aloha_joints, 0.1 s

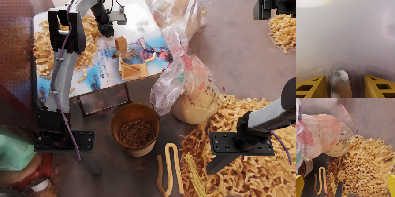R joints -12 77 99 -82 -5 -12, 279 -355 317, 50 -1 -87, 1 -100 2, 93. L joints -8 154 143 -67 8 68, 553 211 16, 19 -16 -97, -96 -23 -15, 39. Camera -244 0 718, 51 2 -86, 2 -100 -1
[-0.140, 2.692, 2.499, -1.163, 0.132, 1.193, 0.42, -0.207, 1.342, 1.722, -1.434, -0.088, -0.207, 1.00]

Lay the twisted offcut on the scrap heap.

[-0.136, 2.682, 2.470, -1.128, 0.136, 1.182, 0.42, -0.207, 1.342, 1.722, -1.434, -0.088, -0.207, 1.00]
